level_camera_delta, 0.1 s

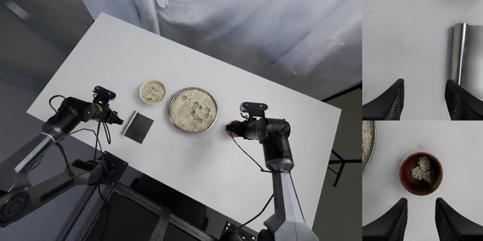R 238 632 135, 3 98 21, 99 0 -11, 26. L -294 672 210, 2 97 24, 90 9 -43, 37. Camera 786, 0 96 26, 100 0 0

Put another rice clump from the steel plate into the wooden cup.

done
